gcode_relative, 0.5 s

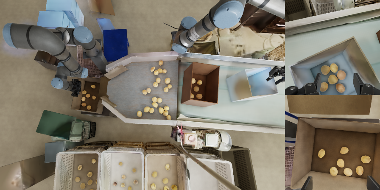R 300 -557 363, -8 14 -99, 99 -12 -10, 88. L 503 809 778, 33 -26 -91, -44 -89 10, 58. Camera 687 -26 1725, -19 2 -98, 11 99 -1

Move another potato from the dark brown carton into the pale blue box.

T1 G91 G1 X-0.2 Y-4.7 Z-9.3 A-0.1 B-0.3 C0.1 S64.2
T2 G91 G1 X0.0 Y0.0 Z0.0 A0.0 B0.0 C0.0 S57.8
